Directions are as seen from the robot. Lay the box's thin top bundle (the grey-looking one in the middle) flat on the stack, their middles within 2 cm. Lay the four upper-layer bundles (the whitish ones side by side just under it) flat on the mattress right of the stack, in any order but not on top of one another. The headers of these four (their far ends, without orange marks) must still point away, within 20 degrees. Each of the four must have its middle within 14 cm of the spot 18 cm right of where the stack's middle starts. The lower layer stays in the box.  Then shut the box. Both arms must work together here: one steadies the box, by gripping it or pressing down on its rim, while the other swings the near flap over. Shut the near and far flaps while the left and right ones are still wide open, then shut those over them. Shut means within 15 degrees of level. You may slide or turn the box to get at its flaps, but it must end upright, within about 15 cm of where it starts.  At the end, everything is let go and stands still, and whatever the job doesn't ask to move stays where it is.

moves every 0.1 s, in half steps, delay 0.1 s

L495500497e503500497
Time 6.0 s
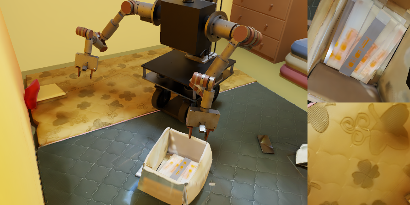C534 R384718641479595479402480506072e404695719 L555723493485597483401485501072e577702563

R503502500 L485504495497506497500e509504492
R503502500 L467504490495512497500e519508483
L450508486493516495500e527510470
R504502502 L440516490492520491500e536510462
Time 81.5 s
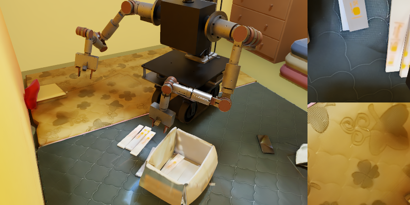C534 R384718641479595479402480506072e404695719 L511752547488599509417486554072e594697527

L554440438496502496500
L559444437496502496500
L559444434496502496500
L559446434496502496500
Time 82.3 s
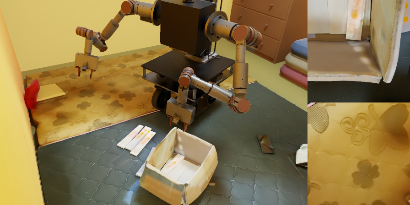C534 R384718641479595479402480506072e404695719 L537727519497600504418495557072e610684508

L535468461
L508490488
hold
hold
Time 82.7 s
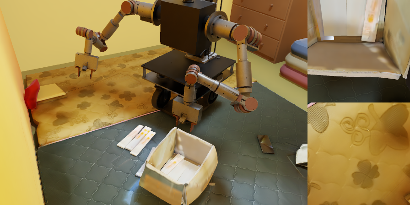C534 R384718641479595479402480506072e404695719 L541722513497600502418497557072e614680504

L497510500e500502503
L485536498503498500500e498512510
L471570494506496500500e498522518
L465604491507494502500e497532527
L469632490504494502500e500538533
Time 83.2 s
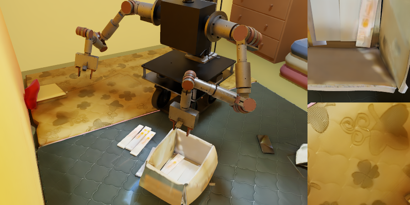C534 R384718641479595479402480506072e404695719 L536732512495600505417494556072e613683507

L481650488e499542538
L494660487e499542541
L506660489499500499500e499540541
L520650493496502496500e501536540
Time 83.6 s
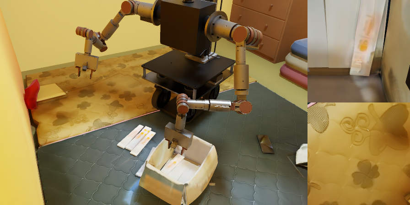C534 R384718641479595479402480506072e404695719 L532768508494600505416492554072e613692515

L530628497496504496500e500530535
L528598502496506496500e503524527
L520558501e502514517
L507522502e501506507
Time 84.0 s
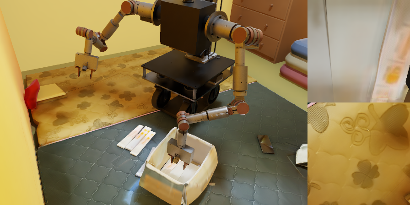C534 R384718641479595479402480506072e404695719 L537788508497600502418497557072e613697521

L501504501
hold
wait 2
L490520501e488504508
L474554507e458510522
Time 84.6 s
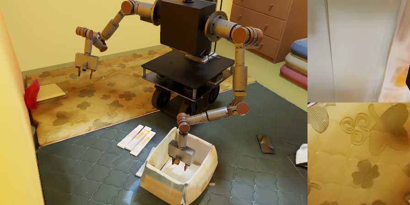C534 R384718641479595479402480506072e404695719 L538791508498600502418497557072e612698522

L471558513e453510526
L484528509e475504514
L494506503
hold
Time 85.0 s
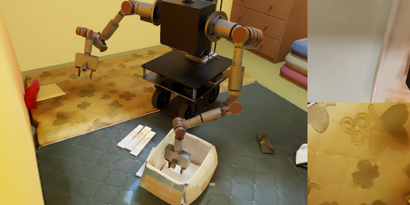C534 R384718641479595479402480506072e404695719 L533799510498600503418496557072e606699526

hold
hold
L500502500
L500504500
L500504500
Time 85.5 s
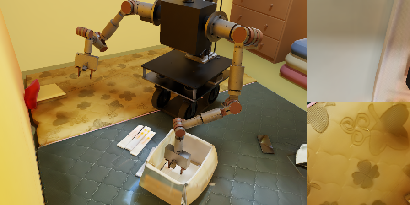C534 R384718641479595479402480506072e404695719 L533799509498600503418497557072e605699526

L500500500
L500500500
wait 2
L504502504
L507504507
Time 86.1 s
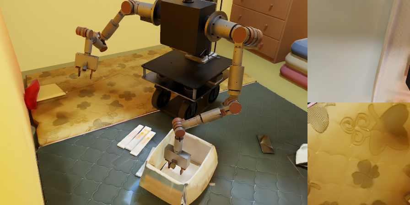C534 R384718641479595479402480506072e404695719 L533799509497600502418497557072e606699526

L513506499
L520504490
L521502487
L524502484
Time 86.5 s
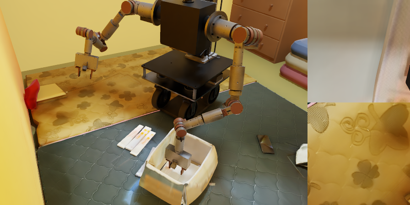C534 R384718641479595479402480506072e404695719 L534800509496600502418496557072e607699525

L524502484
L523502487
L523502487
L524502484
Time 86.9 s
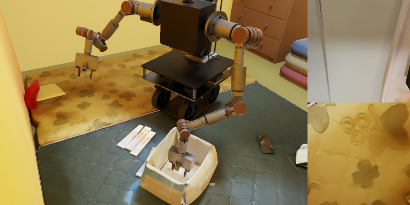C534 R384718641479595479402480506072e404695719 L539800506496600502418495557072e611698524

L524502484
L522502486
L522502486
L525502486
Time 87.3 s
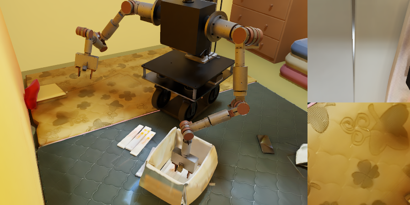C534 R384718641479595479402480506072e404695719 L543800503496600502418495557072e615698522

L525502486
L523502487
L511490488
L502478490
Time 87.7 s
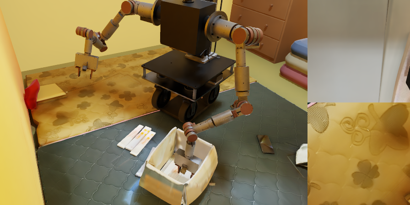C534 R384718641479595479402480506072e404695719 L547800500497600502418496557072e617697521

L471466510499506499500
L443456530497512497500
L429452537497514497500
L430454539497512497500
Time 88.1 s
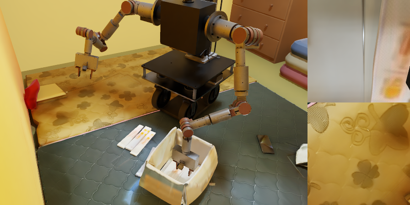C534 R384718641479595479402480506072e404695719 L540792504501600501422500562072e613696520

L458474522499506499500
L487494506
L500502500
L500504500
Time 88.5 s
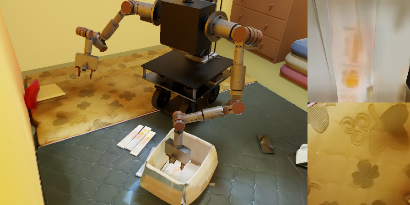C534 R384718641479595479402480506072e404695719 L534788507500600500424500564072e607695520

L500500500
L500500500
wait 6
L517522522e518514514
L549562569499496501500e550536538
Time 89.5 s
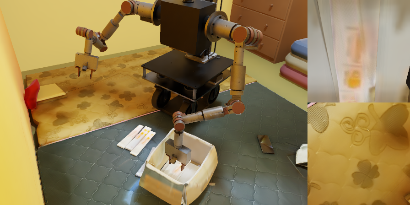C534 R384718641479595479402480506072e404695719 L534789507500600500423500564072e608696521

L559568584501494501500e559538544
L537536547e531520523
L509508510
hold
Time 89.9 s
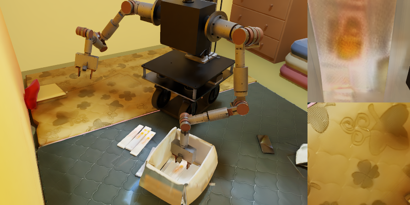C534 R384718641479595479402480506072e404695719 L544799519501600501422500563072e616702527

hold
hold
L499502501500498500487
L499504501499498499487
L500506500499500499495
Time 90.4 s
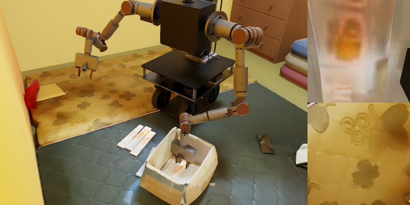C534 R384718641479595479402480506072e404695719 L543799519501600501422500562062e616702527

L500506500
L500504500
L500504500
L500506500
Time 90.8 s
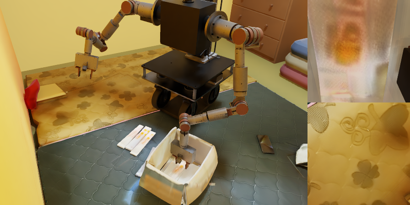C534 R384718641479595479402480506072e404695719 L543800519501600500421501562060e615702528

L500506500
L500506500
L500504500
L500500500
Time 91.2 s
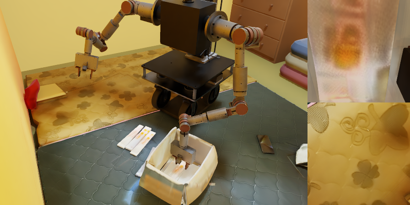C534 R384718641479595479402480506072e404695719 L543801519501600500422501562059e615702528

hold
L501500501
hold
L500500500500500500478
L500498500500500500478
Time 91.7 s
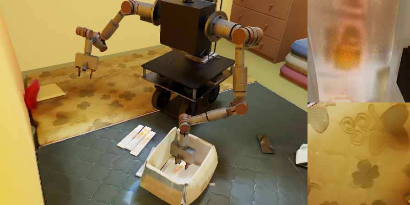C534 R384718641479595479402480506072e404695719 L543801519501600500421501562052e615702528

L500500500500502500492
L500500500500500500495
L500500500500500500495
L500500500500500500495
L500500500500500500505
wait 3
L500484500
L500470500
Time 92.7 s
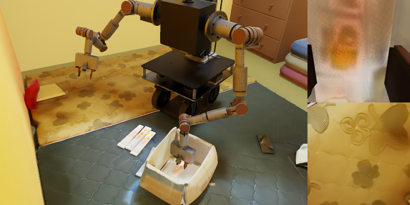C534 R384718641479595479402480506072e404695719 L543800519501600500422501562043e616701527

L498434491
L494402484
L490392477
L490392477
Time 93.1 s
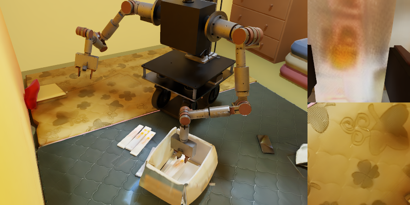C534 R384718641479595479402480506072e404695719 L543782517502600500422501562043e618698522

L489390488500498503500
L489390497
L474398518501498504500
L456404534503498506500
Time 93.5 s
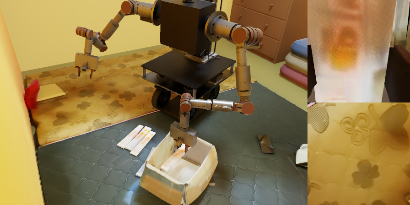C534 R384718641479595479402480506072e404695719 L541762516501600500421500561043e617694517

L444414548503498506500
L436422555503496506500
L435426559504496507500
L435426559504498507500
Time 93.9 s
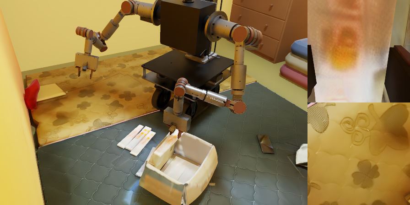C534 R384718641479595479402480506072e404695719 L530744526497600502419496558043e605692518

L435424559505498506500
L435424559504498507500
L460456533
L487488509
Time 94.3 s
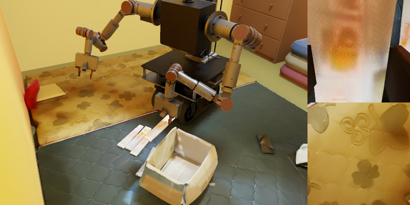C534 R384718641479595479402480506072e404695719 L517729537492600505418491557043e591691521

hold
hold
L496508504501498499500e496502504
L479536516503496500500e494510514
L460572530507492502500e493518528
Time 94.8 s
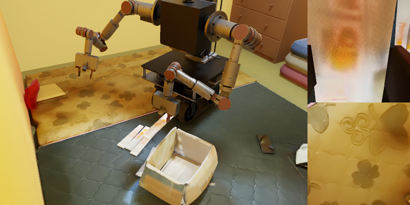C534 R384718641479595479402480506072e404695719 L513731539491599505418490556043e589691523

L451604544508490503500e492526539
L446630554508490503500e492532551
L450648561507492505500e488534559
L458656567504494504500e491534565
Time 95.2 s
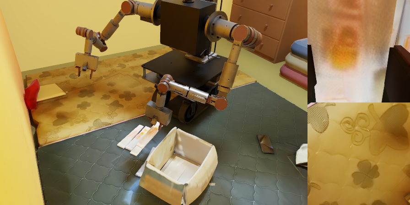C534 R384718641479595479402480506072e404695719 L501758549486598511414483548043e587697532

L473658572503496503500e489532566
L486648571501498504500e494528565
L498630566500502506500e497524559
L504608558500504506500e497520551
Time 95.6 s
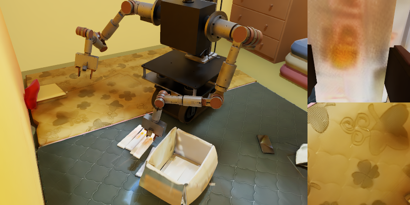C534 R384718641479595479402480506073e404695719 L497785561482598511414479547043e586702543

L507580547e497514538
L507546529499502501500e497506524
L504516513e500504508
L503504503
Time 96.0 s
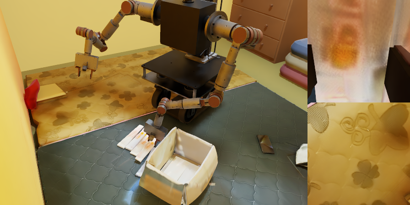C534 R384718641479595479402480506073e404695719 L499801570481598511415478548043e586705551

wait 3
L500502500
L497504500
L497504500
L500504500e503506519
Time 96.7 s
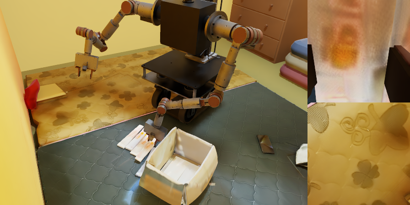C534 R384718641479595479402480506073e404695719 L499801570481598511415478548043e585705551

L500506500e503508521
L498506504
L500504503
L500504500
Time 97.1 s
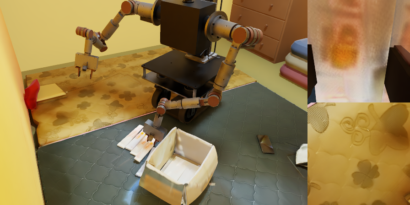C534 R384718641479595479402480506073e404695719 L497801570480597511415478549043e585706554

L500506500503500500500
L500506500
L497504500
L499502501
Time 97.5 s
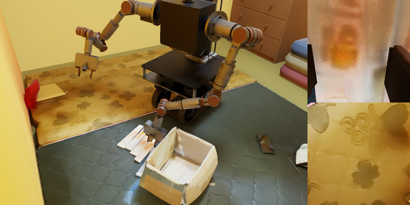C534 R384718641479595479402480506073e404695719 L498803570481597512415477548043e585706554

L500500500
hold
hold
hold
L500500500500500500514
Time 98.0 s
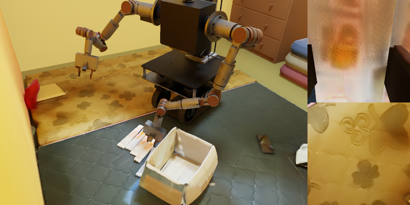C534 R384718641479595479402480506073e404695719 L497803570480597512416477548043e585706554

L500500500500500500508
hold
hold
hold
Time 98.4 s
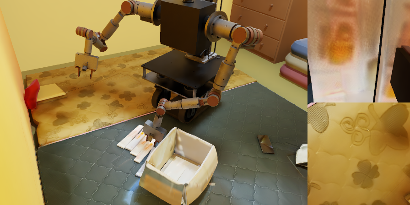C534 R384718641479595479402480506073e404695719 L497802570480597512416477548051e585706554

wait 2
L504472499
L506446497
L503464497
L500492500
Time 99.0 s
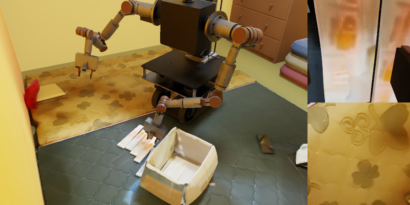C534 R384718641479595479402480506073e404695719 L498796570480597512416477548051e587706552

L500500500
hold
hold
hold
L515458489505502493521
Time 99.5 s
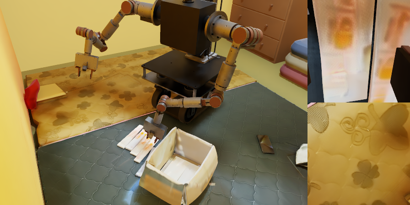C534 R384718641479595479402480506073e404695719 L498796570480597512416477548051e587706551

L529416479508506485521
L528400472509508484506
L528400472511508485500
L527400470511506485500
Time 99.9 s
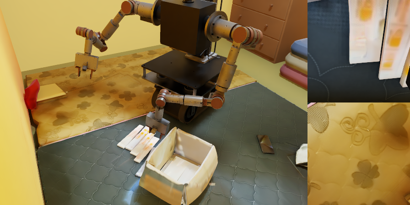C534 R384718641479595479402480506073e404695719 L505780567493598519415484551072e587703544

L530400470509506484500
L532402466509506486500
L537406464509506486500
L546414459508506488500
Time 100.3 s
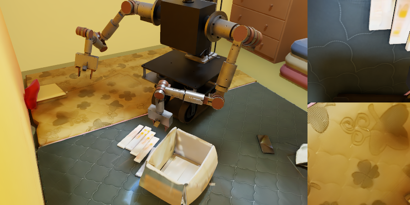C534 R384718641479595479402480506073e404695719 L513759560506596527416490554072e586697534

L552420453506506489500
L561432445505504490500
L565440441505504493500
L568442441505504493500
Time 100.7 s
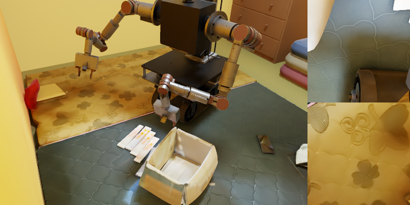C534 R384718641479595479402480506073e404695719 L525743550515594531418495557072e589692525

L570444440506502492500
L570444440506502492500
L570444440503502492500
L570442440503502492500
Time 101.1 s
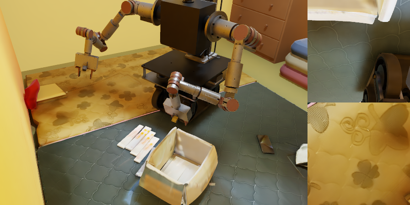C534 R384718641479595479402480506073e404695719 L543729537523591535419498559072e599687514

L570442440505504493500
L570444440505504493500
L570444440505502493500e557432435
L539466465e539446451
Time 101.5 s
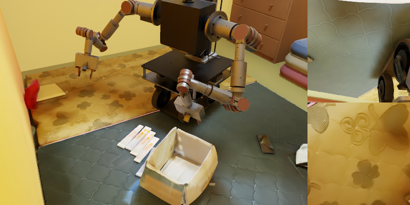C534 R384718641479595479402480506073e404695719 L557717525528588538421499561072e607680506

L512490486
hold
hold
L493520501e497508505
L473576503504496502500e490526519
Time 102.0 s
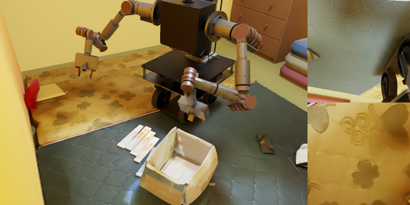C534 R384718641479595479402480506073e404695719 L558716523528589537421500561072e610676502

L460640506507494502500e488548538
L470686508e484560552
L492700510497500497500e486560556
L514676509496504496500e490552552
